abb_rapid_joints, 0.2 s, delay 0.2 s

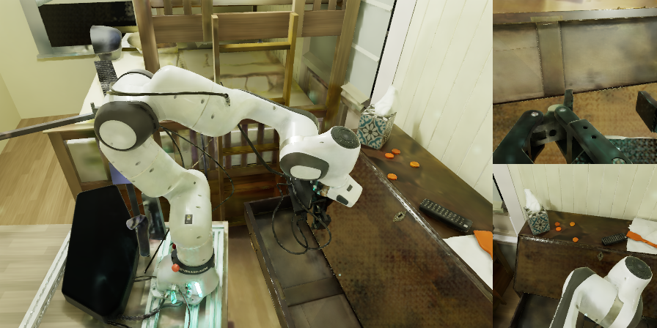R joints 4 -33 -7 -152 10 117 -13, 349 29 293, -6 22 -97, -13 96 23, 65. Camera 129 -658 1015, 3 80 -60, 100 -4 0
MoveAbsJ [4.4,-32.9,-7.4,-152.2,9.7,117.1,-13.3], vmax, fine, tool0;
g_MoveTo 65.0;

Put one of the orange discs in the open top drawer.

MoveAbsJ [7.7,-20.3,-3.3,-140.9,11.0,119.7,-8.9], vmax, fine, tool0;
g_MoveTo 48.4;
